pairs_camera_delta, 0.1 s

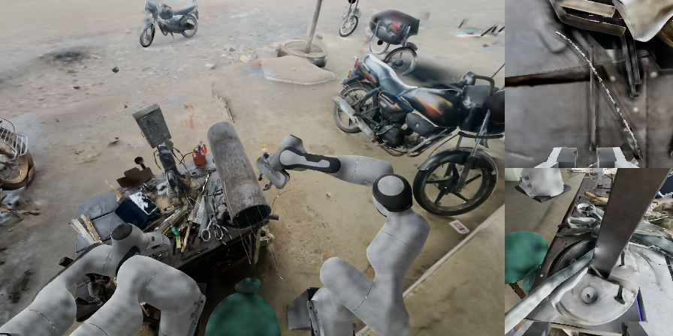R 59 75 1098, -52 78 34, -60 -62 50, 45. L -471 405 978, 0 62 78, 91 -33 27, 13. Camera 1072, 0 -62 -78

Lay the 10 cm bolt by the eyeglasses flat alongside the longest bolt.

R: position x=+0 y=+0 z=+0 grip=+1 | L: position x=-2 y=+3 z=+11 rotation rx=+0.0 ry=-0.3 rz=-0.4 grip=+1
